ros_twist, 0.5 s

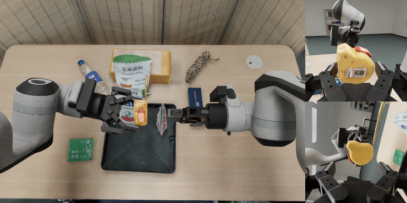R 429 -39 283, -6 100 0, 17 1 -99, 85. L 430 51 272, -10 -98 -14, -99 10 1, 70. Camera 216 -9 884, 39 3 -92, 7 -100 0

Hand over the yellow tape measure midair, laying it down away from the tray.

right_twist: {linear: {x: 0.000, y: 0.000, z: 0.000}, angular: {x: 0.00, y: 0.00, z: 0.00}}
right_gripper: {position: 0.085}
left_twist: {linear: {x: -0.001, y: 0.001, z: 0.000}, angular: {x: 0.00, y: 0.00, z: 0.00}}
left_gripper: {position: 0.030}
